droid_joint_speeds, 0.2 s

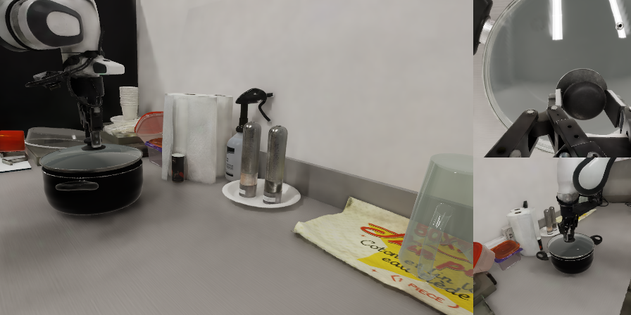R joints 13 14 4 -129 -4 145 27, 531 164 159, 4 1 -100, 9 100 2, 45. Camera 264 -620 329, 68 68 -25, 72 -70 5

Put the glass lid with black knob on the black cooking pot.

[0.00, 0.00, 0.00, 0.00, 0.00, -0.01, 0.00, 0.94]
